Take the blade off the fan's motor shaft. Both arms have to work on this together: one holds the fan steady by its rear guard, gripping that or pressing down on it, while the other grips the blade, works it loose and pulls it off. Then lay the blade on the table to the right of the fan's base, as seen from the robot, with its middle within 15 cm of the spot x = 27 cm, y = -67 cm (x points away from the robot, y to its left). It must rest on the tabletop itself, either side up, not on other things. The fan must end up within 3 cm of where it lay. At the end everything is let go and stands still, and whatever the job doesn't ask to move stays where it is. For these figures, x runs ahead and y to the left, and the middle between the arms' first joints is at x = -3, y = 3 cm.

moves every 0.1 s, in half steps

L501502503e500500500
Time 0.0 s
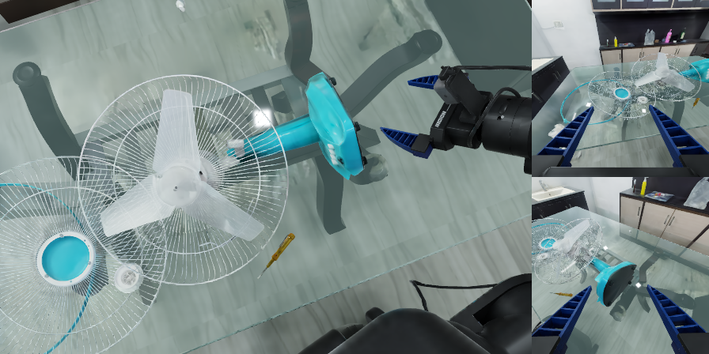C574 R561696338431558543553500585102e639643249 L409700203480527594598499521102e488682137

L502508508499500495500e496502502
L504518516497500489500e494504503
L506526526497502485500e490506506
L507532536496502479500e486508508
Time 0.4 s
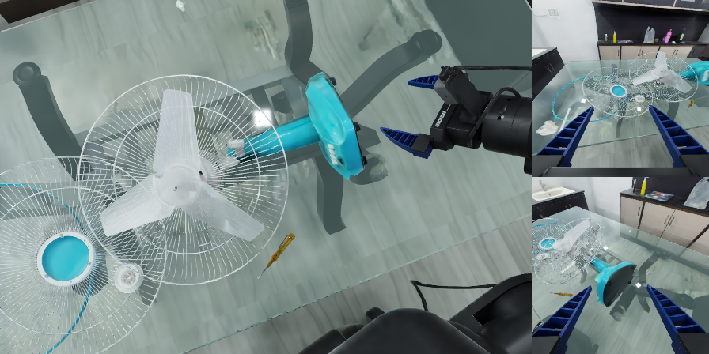C574 R561696338431558543553500585102e639643249 L410704207483531593597490521102e487683138

L508538542493500475500e484508512
L513544549492500474500e483510513
L516548553490502473500e480510514
L518548557489500471500e478512515
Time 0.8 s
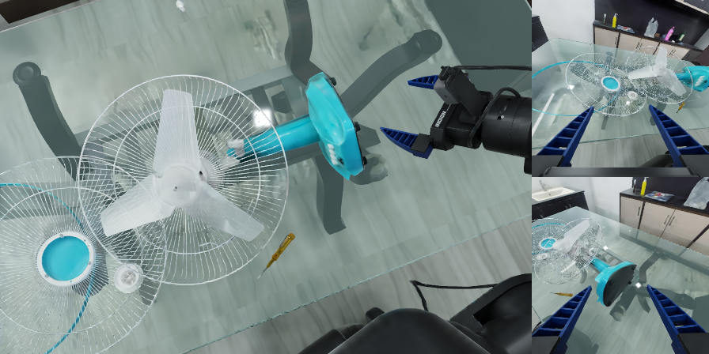C574 R561696338431558543553500585102e639643249 L413714217489541591593471524102e484685140

L519550559487498470500e478512518
L524552562485498470500e477512519
L524550562484498472500e476512521
L526548563484496475500e476512521
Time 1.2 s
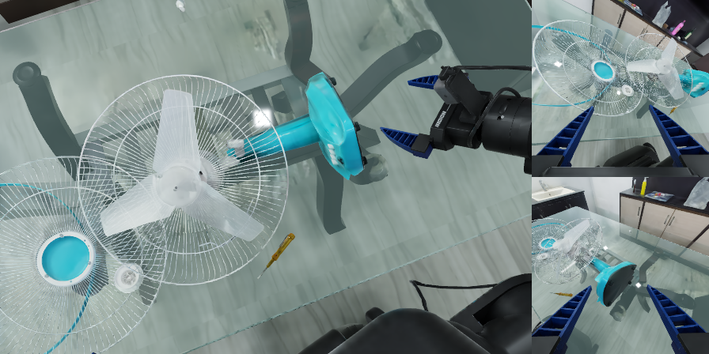C574 R561696338431558543553500585102e639643249 L417726228497553585583454531102e479687144

L524544562483494477500e476510521
L527542562482494478500e475510523
L523538560483492481500e475510523
L524534558484490484500e477508524
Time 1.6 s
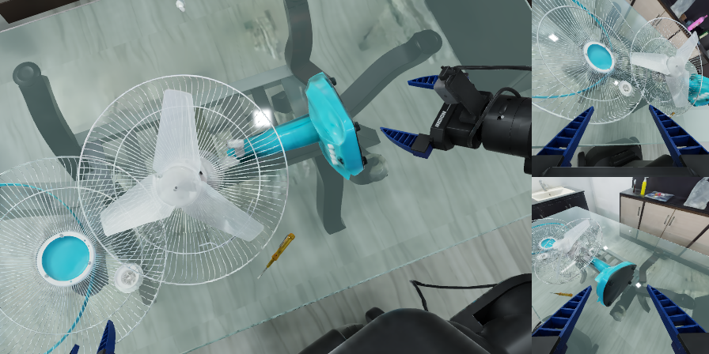C574 R561696338431558543553500585102e639643249 L422735240500564577572446544102e474689149

L523528557485490487500e477508524
L521524556487490490500e477506524
L518518552488488493500e480506523
L518514549490488494500e481504521
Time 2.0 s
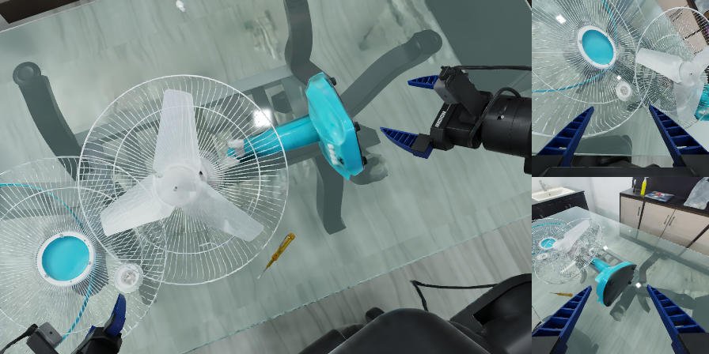C574 R561696338431558543553500585102e639643249 L425741250498572570562446557102e470690153

L515508550493490496500e481504521
L513506545496490500500e482504520
L513502542497488501500e486502517
L514500540498490499500e486502517
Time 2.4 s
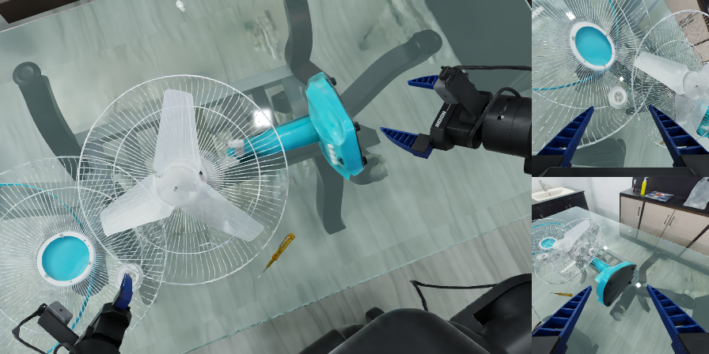C574 R561696338431558543553500585102e639643249 L428742259493574567555447565102e467691157

L511496537500492500500e486502517
L508496530499492502500e488502514
L507494527499494502500e489500512
L507492525502496501500e491500511
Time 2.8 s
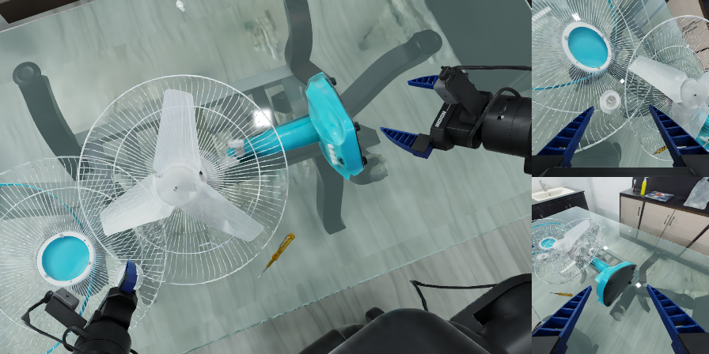C574 R561696338431558543553500585102e639643249 L429742265489575566551447568102e465691160

L506494517e494500506
L504496509e496500502
L501498505e499500502
hold
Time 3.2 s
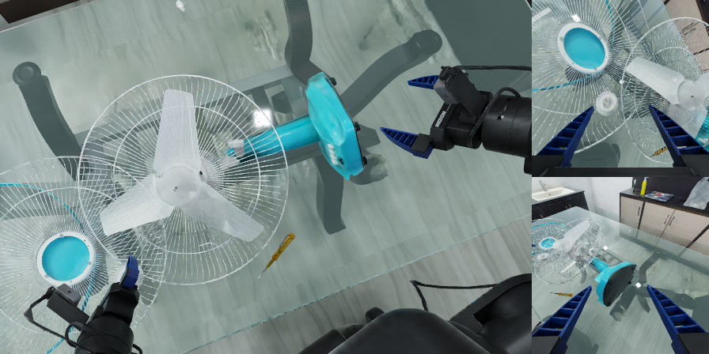C574 R561696338431558543553500585102e639643250 L430741266488574566551447568102e464691160

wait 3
R498502499e499502502
R489506498499498502500e497508505
R477512496498496503500e492518509
R466518494500492504500e489526515
R456522493499488506500e485534519
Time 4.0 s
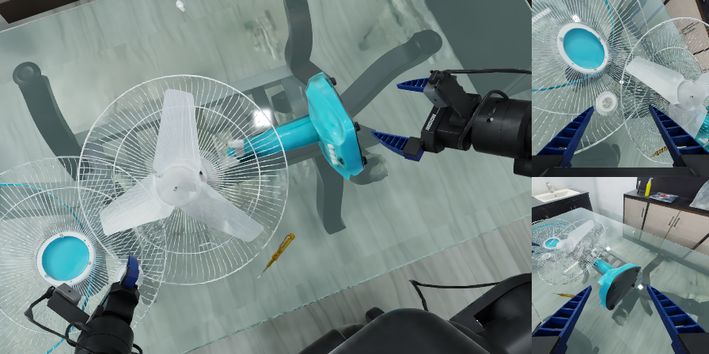C574 R556699337428557540549501587102e637647252 L430741266488574566551447568102e464691161

R442526489496486507500e479540525
R425528486498484508500e473546531
R410530480500480507500e467550537
R397530470499476509500e460550541
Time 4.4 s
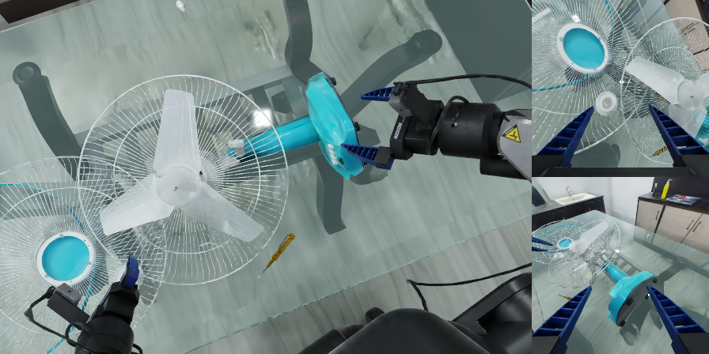C574 R540705333421553529537504593102e631656258 L430741266488574566551447568102e464691161

R385528463499470509500e451552548
R374526455500466507500e442550557
R363522446503462506500e434546561
R356518433505458503500e425540565
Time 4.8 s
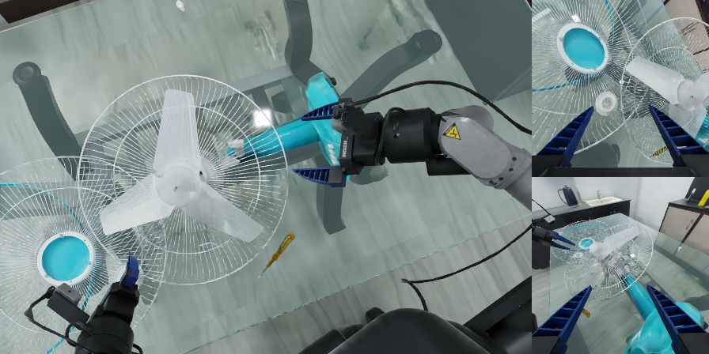C574 R514711323414550509512504599102e619665269 L430741266488574566551447568102e464691161

R355512423508454502500e417534568
R357506412512448503500e409524570
R365508406516446500500e404514569
R375508400520444498500e398504568
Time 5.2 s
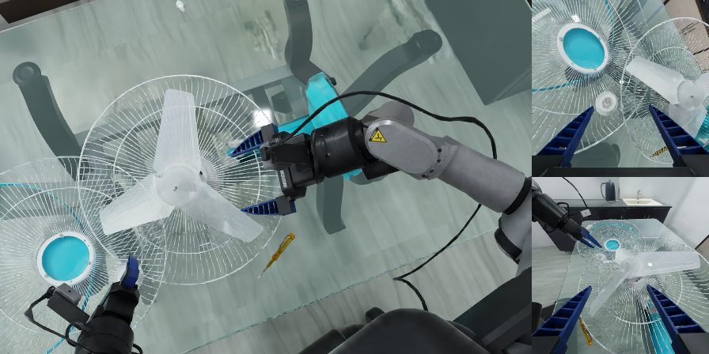C574 R486714304415550481475495597102e601670283 L430741266488574566551447568102e464691161

R391508398525442493500e395492566
R406510399528442491500e392480562
R421514408534442489500e392470555
R441522422539442488500e393460549
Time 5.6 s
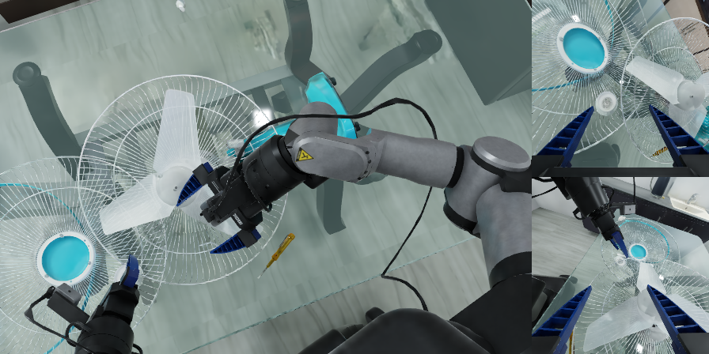C574 R468717285432562461437478575102e580665295 L430741266488574566551447568102e464691161

R457524438542442487500e397450542
R473528459546446485500e399442534
R482526483548450484500e404434526
R491524504549452482500e410430520
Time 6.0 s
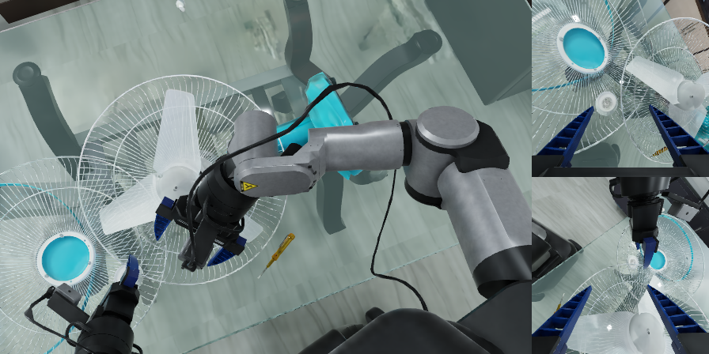C574 R463723277455581463412469536102e560654301 L430741266488574566551447568102e464691161

R496520528552456482500e415428511
R498512547552460482500e426428504
R501502563551466483500e434430499
R501492574550470485500e445432496
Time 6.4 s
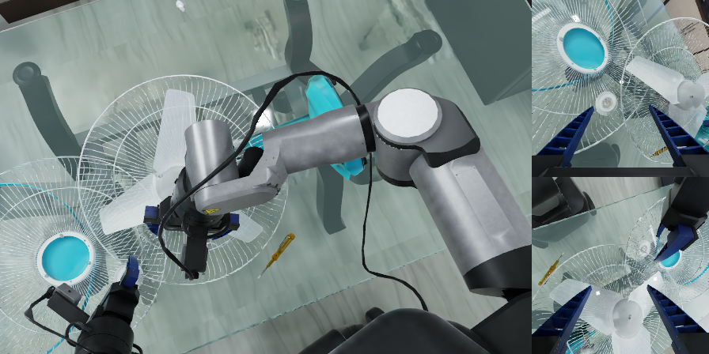C574 R464725287474595486404474500102e546640302 L430741266488574566551447568102e464691161

R501482579546474485500e452436491
R498474580542478487500e458440489
R495470576538482490500e466446487
R498470568533486491500e472456488
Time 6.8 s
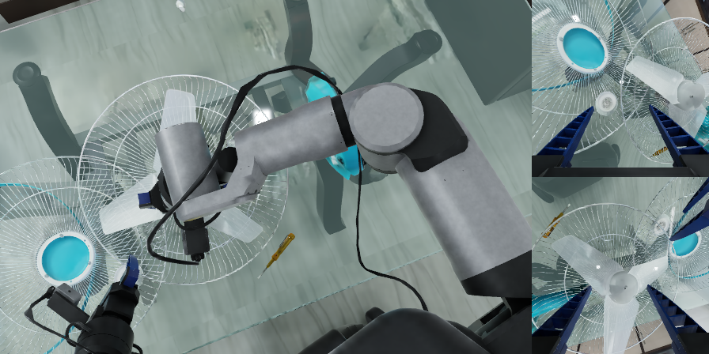C574 R463720302483598510403485479102e538629300 L430741266488574566551447568102e464691161

R497472556527490493500e478466490
R499478541520492493500e484474491
R498486524511496497500e490484494
R498492511e497494498
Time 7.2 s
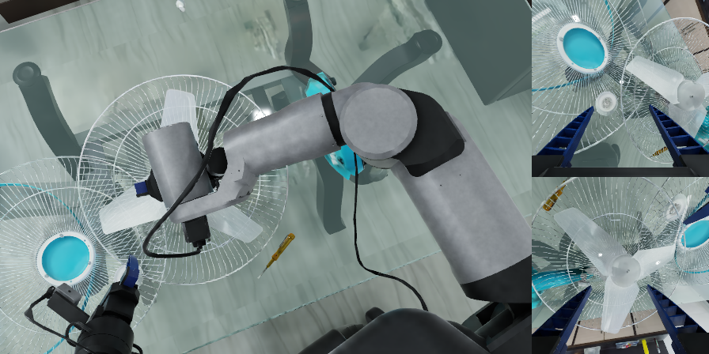C574 R463717309486597521404491473102e535624298 L430741266488574566551447568102e464691161

hold
hold
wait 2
R492506502 L499506506500498500460
R482512503 L496514514500498500460
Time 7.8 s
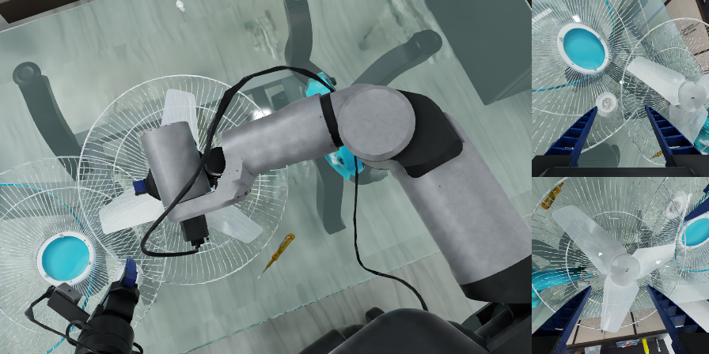C574 R462717310486597521404491474102e534625298 L430742267488574566550447569078e464692162

R478518501 L496518519500500500460
R477520500499502502500 L496520519499502502461
R478520501498504503500 L497520517499502502474
R483524502 L497518517498502499490
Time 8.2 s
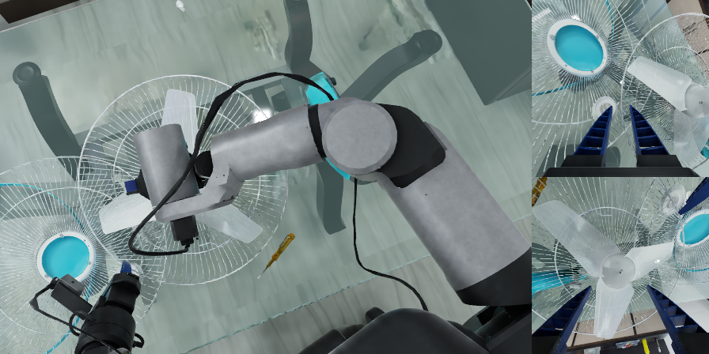C574 R458720311484596521404490475102e530628295 L429746271488575565551448569031e463692165

R488528505499502502500 L497518517e484498516
R489528503499502502500 L496516519
R495520504 L497514510
R498520503 L498510508
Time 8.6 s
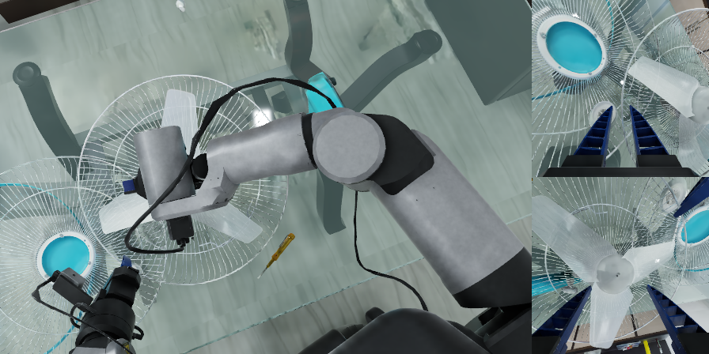C574 R455724311483596521403489476102e529631293 L428749274488575565551448569031e461692168

R501522505499500502500 L501508510
R504524505 L501508510
R504522505 L500508507
R502518504 L499508506
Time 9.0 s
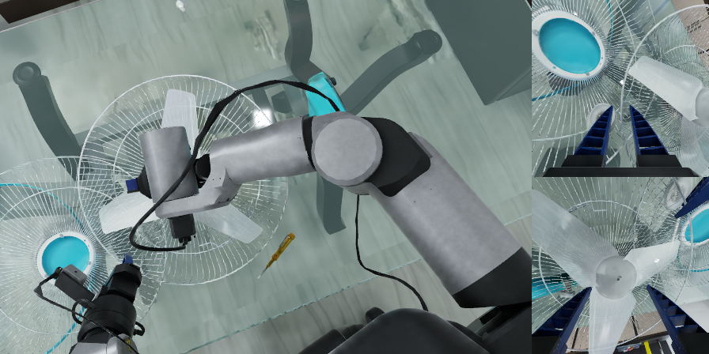C574 R456728312483596521404488477102e529634293 L428751275489575565551448569031e461692170

R503518502 L500504504499500502469e489496498
R503516502 L499500502499500502469e487496495
R503516502 L498498499501502503484
R502514501 L498498499502500501495
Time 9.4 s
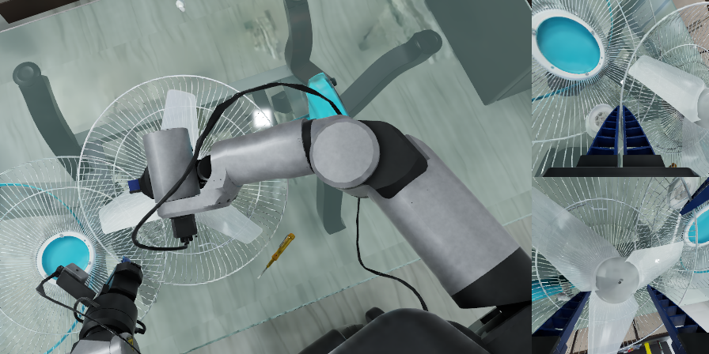C574 R456731313483596521404488477102e529635293 L428752276488575565551448569006e460692170

R503514502 L498498499500500500495
R502512501 L498498499500500500495
R502510501
R502510501
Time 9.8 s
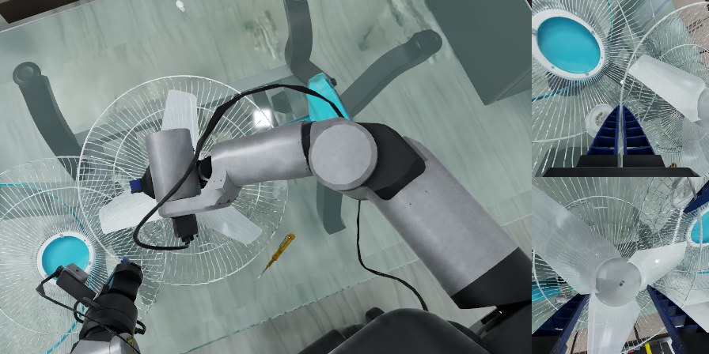C574 R456732313483596520404488477102e529636292 L428752276488575565551448569006e460692170

R502510501
R502512501
R502512501
R503510502
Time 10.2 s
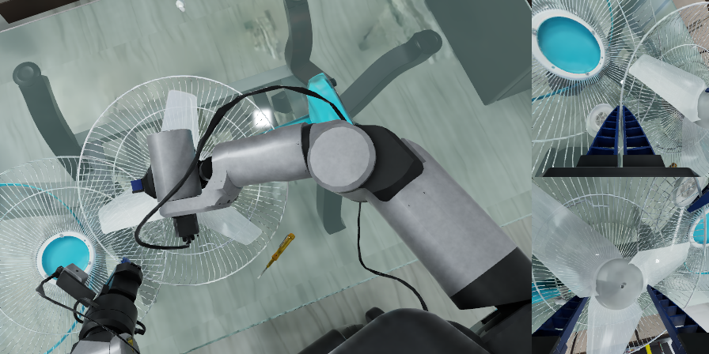C574 R456734314483596520404488477102e528637292 L428752275488575565551448569006e460692169

R503510502
R502512501
R502512501
R502510501
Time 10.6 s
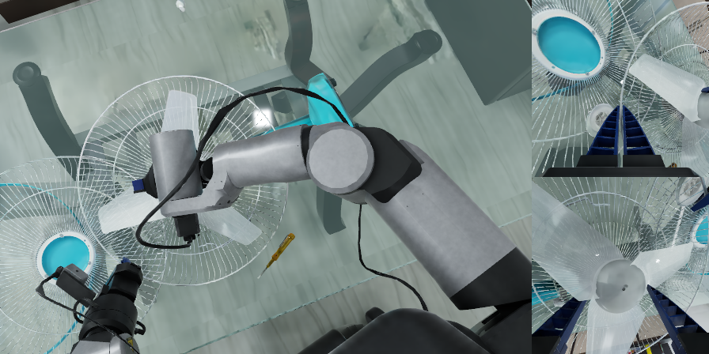C574 R456735314483596520404488477102e528638292 L428752275488575565551448569006e460692169

R503506499501500498460
R501504498501500498460
R501504498500500500460
R501504498500500500460
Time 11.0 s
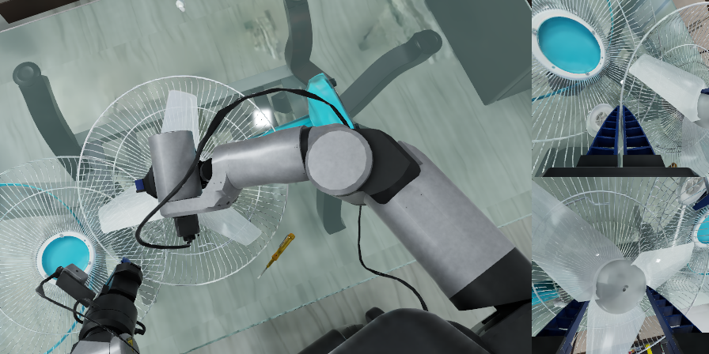C574 R456736314483596521403488477093e528638291 L428752275488575565551448569006e460692169

R501504498500500500460
R503504499
R503504499
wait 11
R501500498
R500498496500502500490
R500494496501506503490
R499492495501506503490
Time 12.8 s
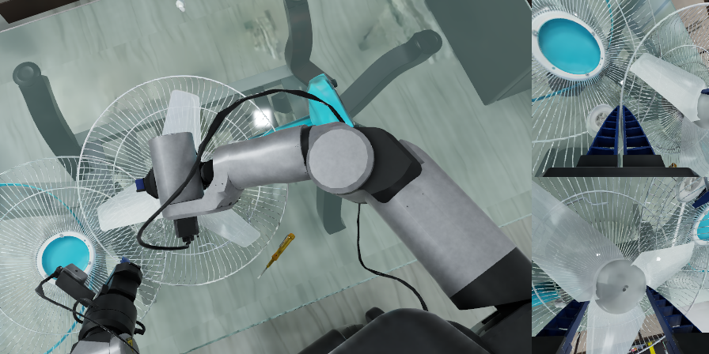C574 R457735314483596522403487480093e529638292 L428751276488575565551448569006e460692169

R497490494501504503490
R495486493500504504490
R493482492500506504490
R489478491501508505490 L503502499
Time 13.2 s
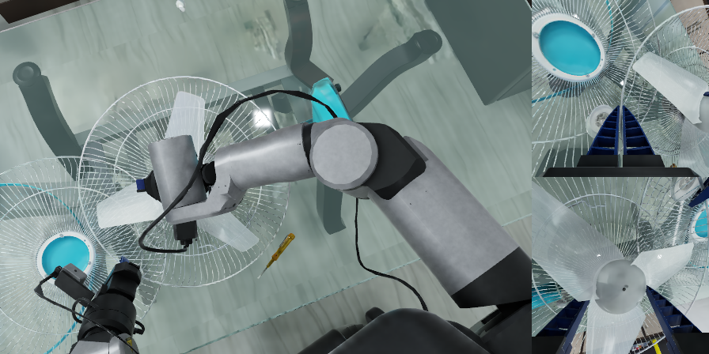C574 R457733314482596523402485485090e529636293 L427751275488575565551448569005e460692169

R488474489501504505490 L503504499
R491476483498498503460 L503500502
R491480467495496501460 L504496505
R489478463496498502460 L504496505
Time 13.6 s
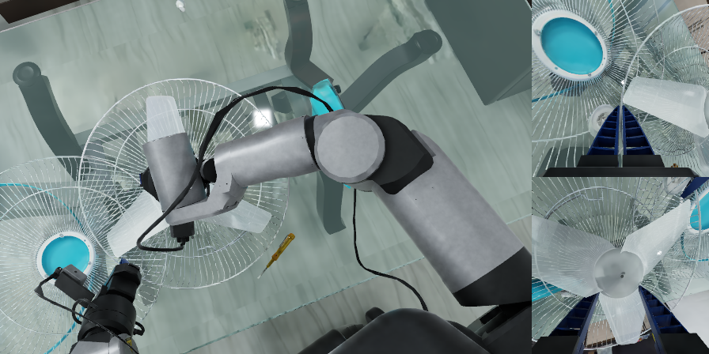C574 R457728315482595526402485487060e530633294 L427752275487575564551449569005e460692169

R488480461496498502460 L504496505
R481480452494496503460 L506496506
R482478451494496503460 L509496508
R480476454494496503460 L509496508
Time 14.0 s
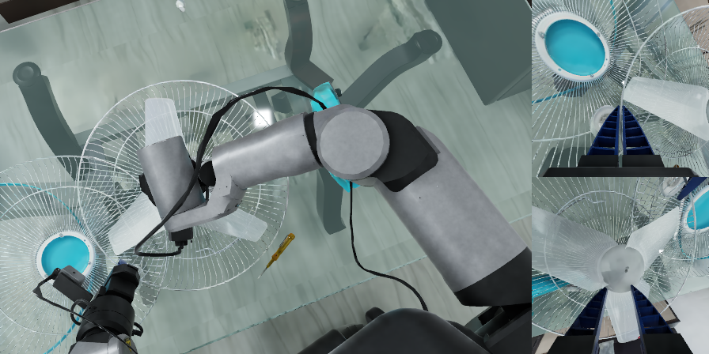C574 R458724313483595527402486487040e530630295 L426752274487576564551450570005e459692169

R479484460493494505460 L511496509
R479494465493494505461 L511496509
R480498467493496505462 L511496509
R481500468493496505463 L511496509
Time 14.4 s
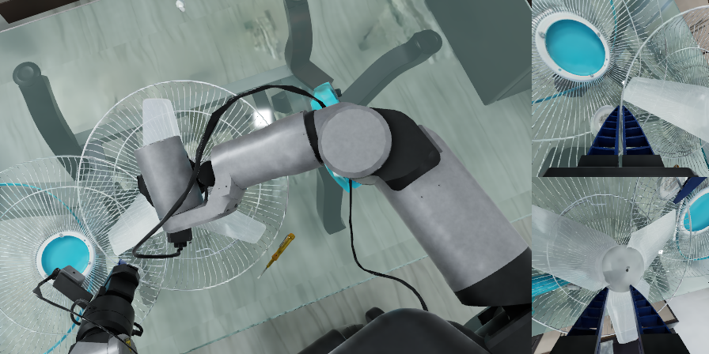C574 R458723312483595527402486487037e530629295 L426752274487576564551450570005e459692169

R481500468493496505463 L511496509
R481500468493496505490 L511496509
R481500468494496506490 L511496509
R481500468494496506490 L511496509
R481500468494496503490 L511496509
R481500468494496503490 L511496509
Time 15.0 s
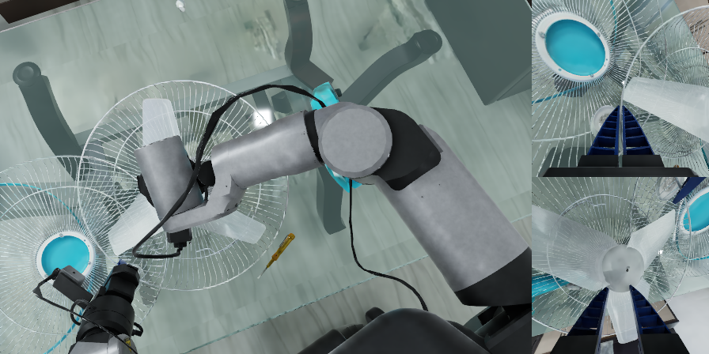C574 R457722312483595527402486487037e530629295 L426752274487576564551450570005e459692169

R481500468494496503490 L511496509
R481500468494496506490 L511496509
R481500468494496506490 L511496509
R481500468494496503490 L511496509
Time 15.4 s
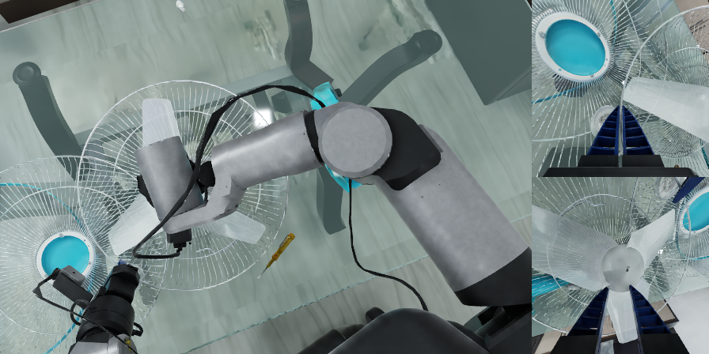C574 R457722312483595527402486487036e530629295 L426752274487576564551450570005e459692169

R481502468494496503490 L511496509
R481502468495496504490 L511496509
R481502468494496506490 L511496509
R481502468493494505490 L511496509
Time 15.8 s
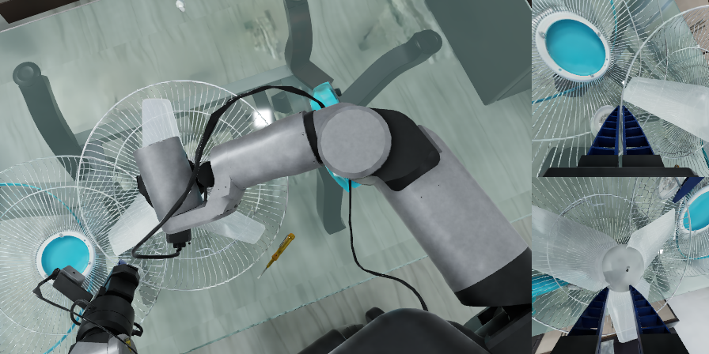C574 R457722312483595527402486487036e530629295 L426752274487576564551450570005e459692169

R481502468494494503490 L511496509
R483502469493496505490 L511496509
R483502469493496505490 L511496509
R483502469493496505490 L511494509
R483502469494496503490 L511494509
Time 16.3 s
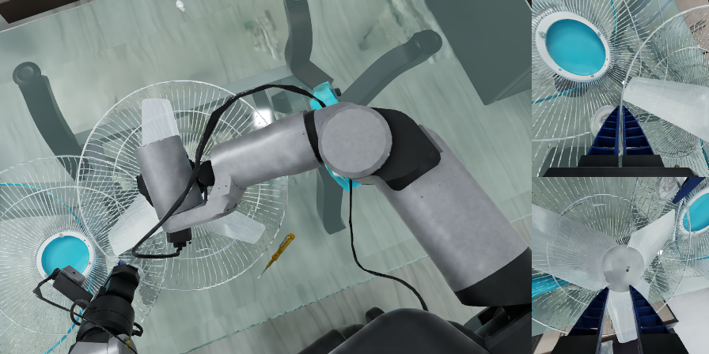C574 R457722312483595527402486487036e530629295 L426752274487576564551450570005e459692169

R483502469494496503490 L511496509
R483502469495496504490 L511496509
R484502468495496504490 L511494509
R482502467494496503490 L511494509
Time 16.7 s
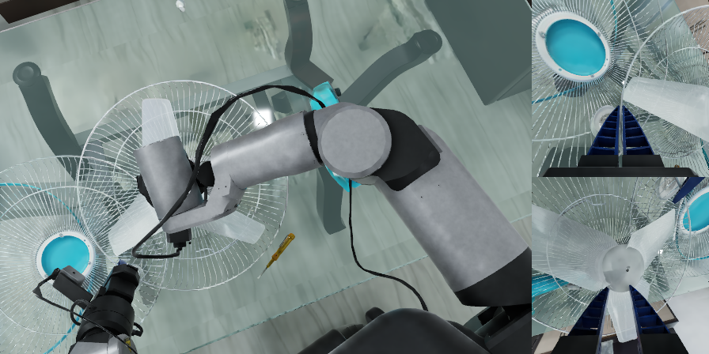C574 R457722312483595527402486487036e530629295 L426752274487576564551450570005e459692169

R482502467493496505490 L511496509
R484500468493496505490 L511496509
R484502468493496505490 L511496509
R481502468494496503490 L513496510
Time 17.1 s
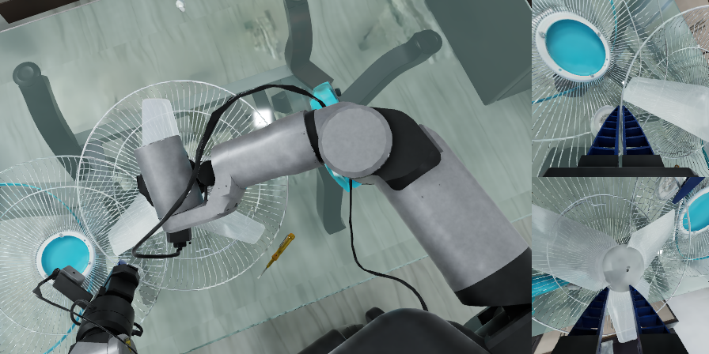C574 R457722312483595527402486487035e530629295 L426752274487576564551450570005e459692169

R481502468494496503490 L511496509
R483502469495496504490 L511496509
R484502468494496506490 L513494510
R484502468493496505490 L513494510
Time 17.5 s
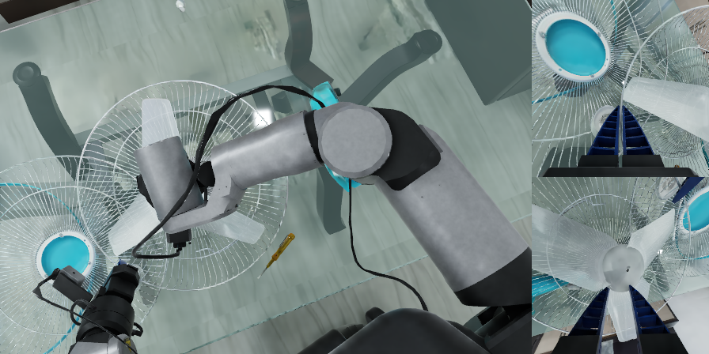C574 R457722312482595527402485487035e530629295 L426752274487576564551450570005e459692169

R484502468494496503490 L511496509
R481502468494496503490 L513496510
R481502468494496503490 L513494510
R484502468494496503490 L513494510
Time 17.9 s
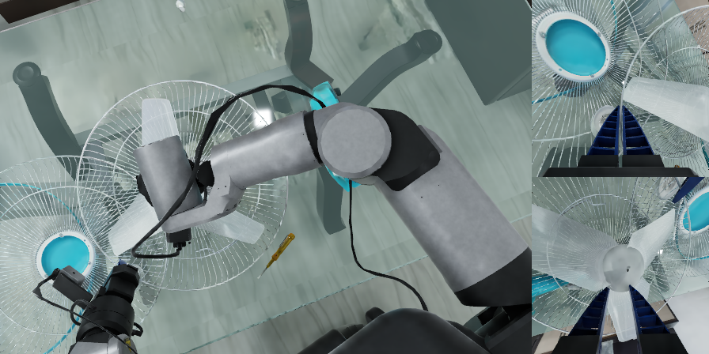C574 R457722312483595527402486487035e530629295 L426752274487576564551450570005e459692169

R484502468493496505490 L513494510
R484502468493496505490 L513494510
R484502468494496503490 L513496510
R484502468494496503540 L513496510
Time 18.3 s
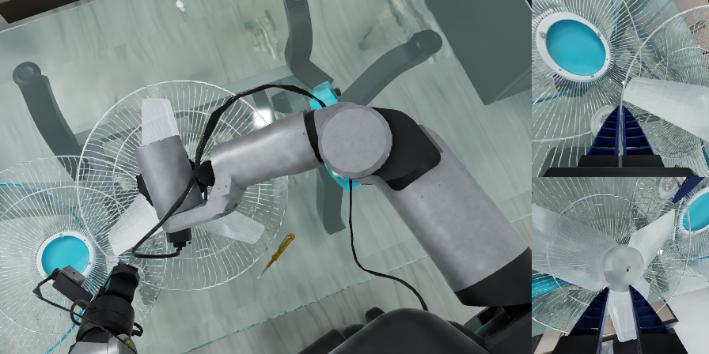C574 R457722312482595527402485487038e530629295 L426752274487576564551450570005e459692169

R484502468494496503540 L513496510
R486502469494496503540 L512496507
R490502481496498502540 L512496507
R492500493499500502525 L509498505
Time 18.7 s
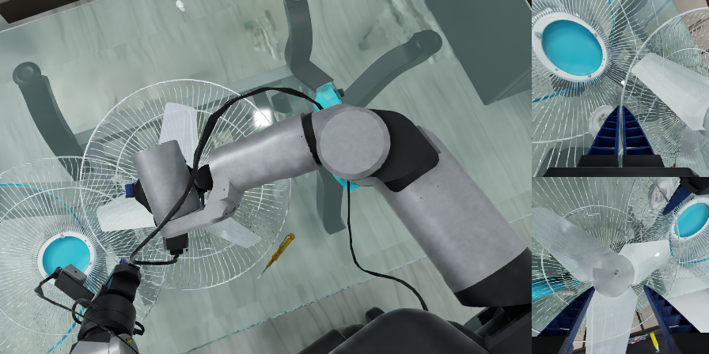C574 R455723308481595524402484486095e530629294 L427752275488575565551449569005e460692169

R498500496500500500511 L505498503
hold
hold
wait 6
R504502498509504501500
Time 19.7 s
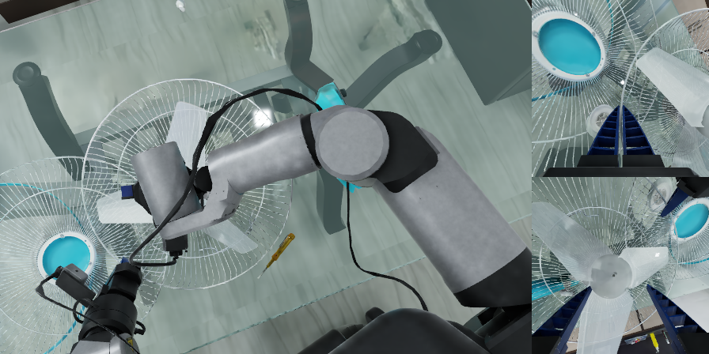C574 R455723308481595525402483487102e529629294 L428752275488575565551448569005e460692169

R509506496517508498500
R511512488521506496500
R513512489521506496500
R511506493512502495500
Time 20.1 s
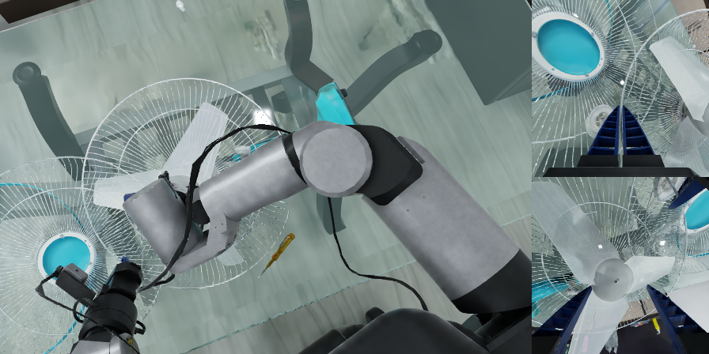C574 R457724305483591538401486491102e525630291 L428751276488575565551448569005e460692169

R506508501
R506510510
R506512510
R506512510
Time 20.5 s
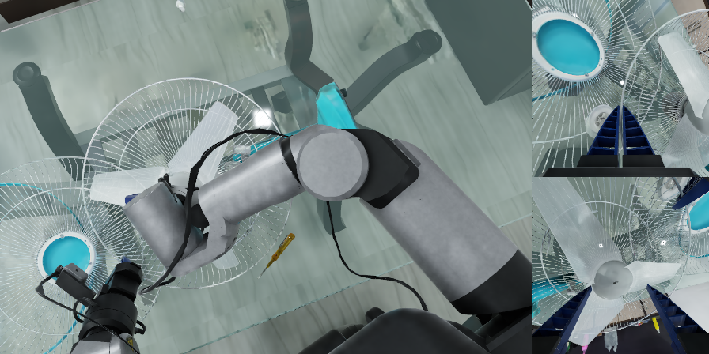C574 R457726306484591538401486491102e525631290 L428751276488575565551448569005e460692169

R506512510
R507512508
R507510508
R505510507
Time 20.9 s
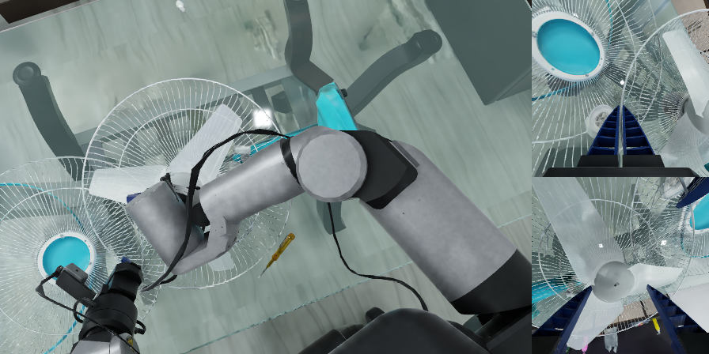C574 R457727307484591538401486491102e525632290 L428751276488575565551448569005e460692169

R507512508
R507512508
R507512508
R507510508
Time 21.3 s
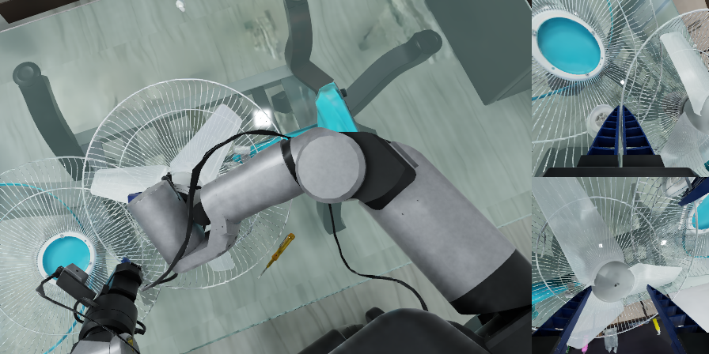C574 R457729307484591538401486491102e525633290 L428752275488575565551448569005e460692169

R507510508e505516503
R505510507e506516501
R505512507
R506510506
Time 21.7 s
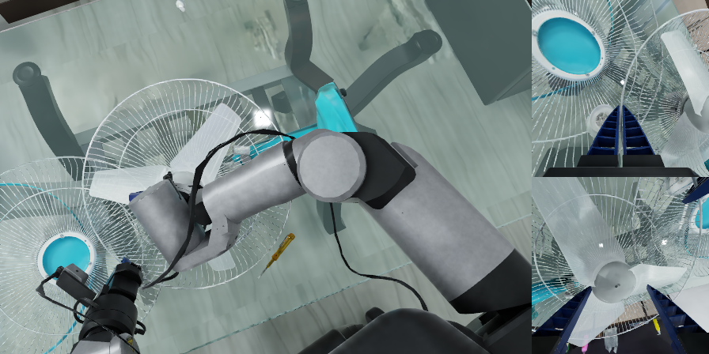C574 R457730308484591539401487491102e526635290 L428752275488575565551448569005e460692169

R507508504
R507508504
R507508504
R507508504
R507508504
R507508504
R507508504
R507508504
R507508504
R507508504
R507508504
R507508504
R507508504
R510502503494508506500
R511496504489516512500
R514496504486518513500
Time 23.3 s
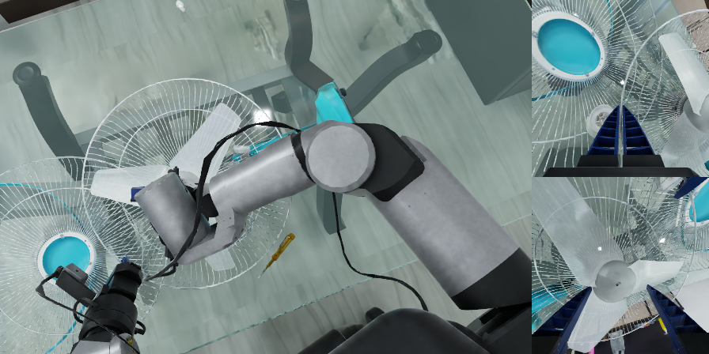C574 R458729309481592535402480499102e529634293 L428751276488575565551448569005e460692169

R514498504486518513500
R512498507486516513500
R512500507489516512500
R512502507492512507500
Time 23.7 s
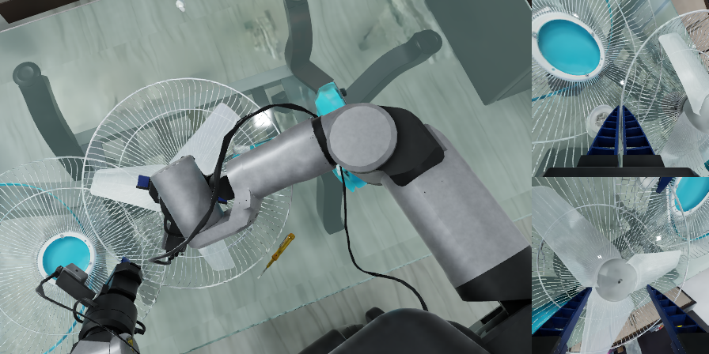C574 R459728310476593529405472513102e534634297 L428751276488575565551448569005e460692169

R510502506492510507500
R509500508490514510500
R511500509492512509500
R509502505496506502500
